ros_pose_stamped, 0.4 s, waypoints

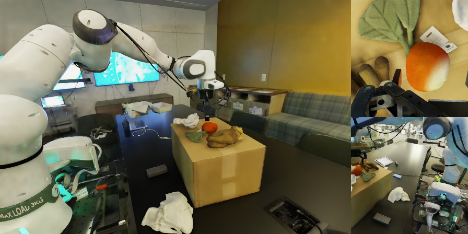R 702 197 356, 5 4 -100, 51 85 6, 85. Camera 270 -430 613, 35 89 -31, 92 -38 -6
pose: {position: {x: 0.7020, y: 0.1970, z: 0.3559}, orientation: {x: 0.268, y: 0.963, z: 0.028, w: 0.018}}
gripper: {position: 0.0848}

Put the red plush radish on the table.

pose: {position: {x: 0.7113, y: 0.1917, z: 0.3536}, orientation: {x: 0.254, y: 0.966, z: 0.045, w: 0.010}}
gripper: {position: 0.0847}
